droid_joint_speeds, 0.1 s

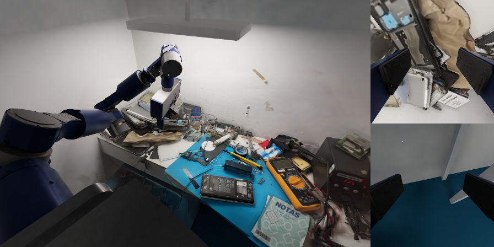R joints -103 78 102 -103 22 44 -13, 570 -401 -213, 75 -2 -66, 0 -100 3, 86. L joints -139 -56 125 -110 -47 133 30, 486 499 87, 6 25 -97, -94 -32 -14, 63. Torso joints 369. Base. Head 41 38. Camera 101 37 526, 59 53 -61, 66 -75 -1

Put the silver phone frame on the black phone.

[0.00, 0.00, 0.00, 0.00, 0.00, 0.00, 0.00, 0.00, 0.01, 0.32, -0.15, 0.00, 0.00, 0.00, 0.37, 0.28, 0.000, 0.000, 0.000, 0.00, 0.00, 0.00]
